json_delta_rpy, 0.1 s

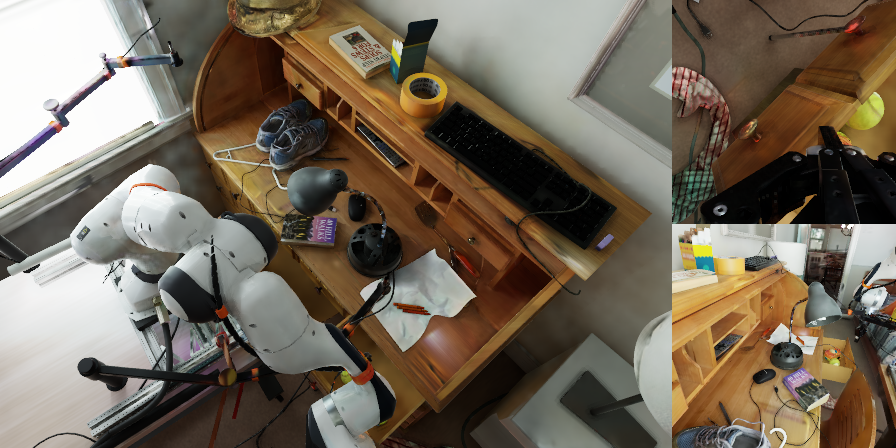R 183 -567 189, 14 35 -93, 55 75 37, 0. Camera 85 -674 1446, 28 42 -86, 83 -56 0

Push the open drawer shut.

{"arm": {"position": {"x": -3.8, "y": -2.1, "z": -10.7}, "rotation": {"roll": -0.3, "pitch": -0.2, "yaw": 0.1}}}
